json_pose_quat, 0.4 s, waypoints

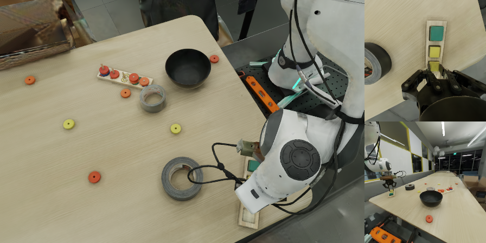R 383 383 33, 0 -1 -100, -82 57 0, 31. Camera 627 436 795, -17 -43 -89, -93 38 0
{"arm": {"position": [0.383, 0.383, 0.033], "rotation": [0.004, 0.466, -0.885, 0.002], "gripper": 0.031}}

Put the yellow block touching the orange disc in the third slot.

{"arm": {"position": [0.386, 0.385, 0.027], "rotation": [0.002, 0.465, -0.886, 0.000], "gripper": 0.000}}
